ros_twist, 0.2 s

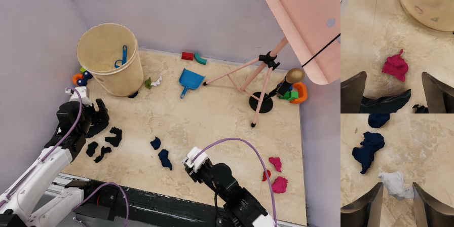R 196 -62 96, 46 70 -55, 84 -54 1, 41. L 326 375 84, 76 26 -59, 32 -95 0, 79. Camera 150 5 751, 32 7 -94, 19 -98 0

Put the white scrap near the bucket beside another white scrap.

right_twist: {linear: {x: -0.060, y: -0.026, z: -0.105}, angular: {x: 0.03, y: -0.05, z: 0.04}}
right_gripper: {position: 0.000}
left_twist: {linear: {x: -0.001, y: 0.001, z: 0.001}, angular: {x: 0.00, y: 0.01, z: 0.01}}
left_gripper: {position: 0.079}
